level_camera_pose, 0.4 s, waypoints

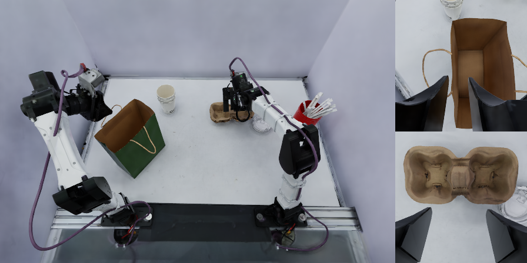R 166 817 622, -4 78 62, 100 -1 8, 76. L -316 622 471, 51 57 65, 79 -1 -61, 30. Camera 965, 0 86 52, 100 1 0
R542704405496578562600499508076 L421655368551557565579499439030

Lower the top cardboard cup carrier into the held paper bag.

R541718413495578563600499509075 L420670372543574553579499438030
